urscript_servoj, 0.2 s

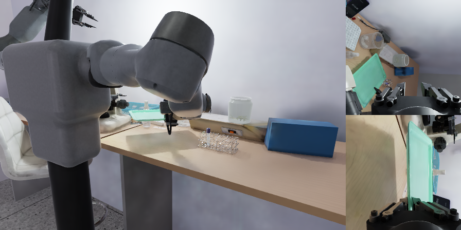R joints 26 -31 -84 136 -27 27 -4, 337 -193 105, 61 68 -40, 29 27 92, 9. L joints 115 14 -137 -90 126 34 -87, 369 231 541, 32 -86 -41, 8 -40 91, 32. Camera -453 -680 336, 85 48 -22, 49 -87 0
servoj([0.4533, -0.5420, -1.4694, 2.3736, -0.4671, 0.4641, -0.0747]) # right
rq_move(230) # right
servoj([2.0127, 0.2478, -2.3873, -1.5676, 2.2044, 0.6007, -1.5247]) # left
rq_move(163) # left

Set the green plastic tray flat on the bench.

servoj([0.4451, -0.5233, -1.5479, 2.3606, -0.5426, 0.4254, -0.0308]) # right
rq_move(255) # right
rq_move(164) # left
